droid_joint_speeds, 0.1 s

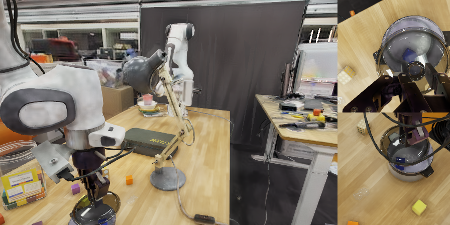R joints -2 10 -11 -153 9 164 -10, 401 -109 130, 0 0 -100, 24 97 0, 30. Camera 145 -470 504, 83 46 -31, 49 -87 2

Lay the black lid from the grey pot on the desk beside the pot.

[-0.11, 0.16, 0.01, 0.27, 0.02, -0.16, -0.09, 1.00]
